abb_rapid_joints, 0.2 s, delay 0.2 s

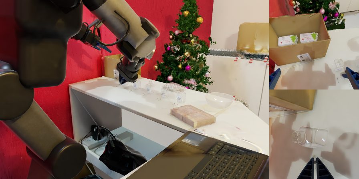R joints -53 -19 49 -62 111 -44 117, 457 104 27, 23 65 -73, 19 -76 -62, 4. L joints -5 10 5 -137 -163 -79 -88, 441 214 184, 81 -13 -58, -16 -99 0, 101. Camera -386 -770 383, 70 65 -31, 68 -73 0
T_ROB_R: MoveAbsJ [-53.4,-19.2,48.8,-62.2,111.2,-44.1,117.2], vmax, fine, tool0;
T_ROB_R: g_MoveTo 3.7;
T_ROB_L: MoveAbsJ [-5.3,10.2,4.9,-136.7,-163.3,-79.4,-88.1], vmax, fine, tool0;
T_ROB_L: g_MoveTo 101.0;

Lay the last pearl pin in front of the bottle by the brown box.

T_ROB_R: MoveAbsJ [-52.8,-17.2,48.0,-58.2,109.3,-42.8,115.1], vmax, fine, tool0;
T_ROB_R: g_MoveTo 0.0;
